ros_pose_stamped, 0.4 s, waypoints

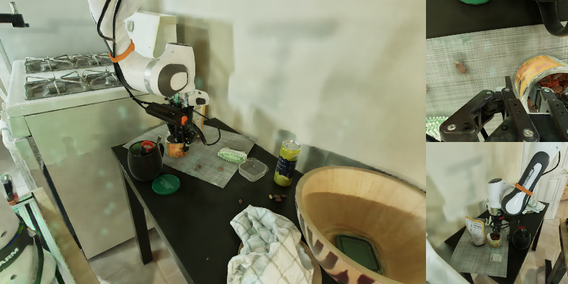R 519 140 49, -1 0 -100, -14 99 0, 27. Camera 102 -418 505, 61 59 -53, 72 -70 4
pose: {position: {x: 0.5193, y: 0.1396, z: 0.0486}, orientation: {x: 0.070, y: -0.998, z: 0.002, w: 0.006}}
gripper: {position: 0.0274}

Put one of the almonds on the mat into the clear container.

pose: {position: {x: 0.5216, y: 0.1408, z: 0.0520}, orientation: {x: 0.071, y: -0.997, z: -0.001, w: 0.001}}
gripper: {position: 0.0311}
